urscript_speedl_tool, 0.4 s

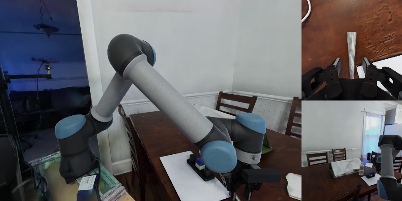R 305 449 371, -1 100 0, -100 -1 2, 43. Camera 485, -1 22 98, 100 5 0

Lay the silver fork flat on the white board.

speedl(in_tool([0.002, -0.001, 0.009, 0.00, 0.00, 0.00]), a=5)
rq_move(127)
